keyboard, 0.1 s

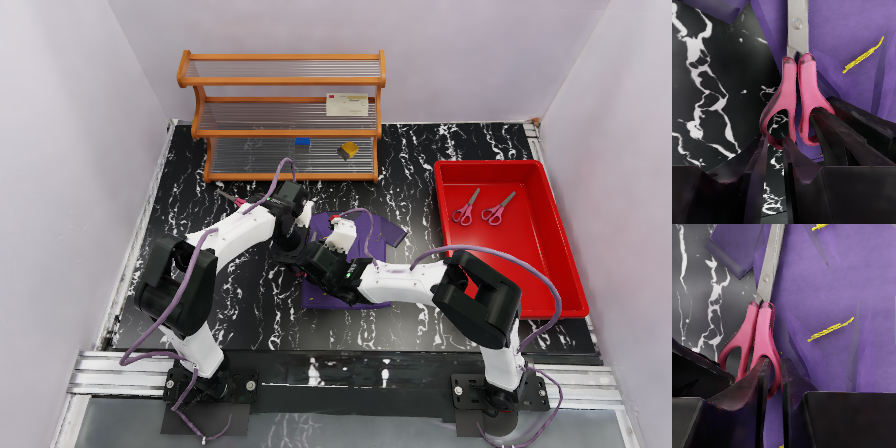R -58 912 419, -27 66 70, 92 40 -3, 9. L -104 901 416, 17 98 13, 96 -14 -23, 12. Camera 947, -1 86 51, 100 1 0

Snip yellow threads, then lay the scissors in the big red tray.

R> x9
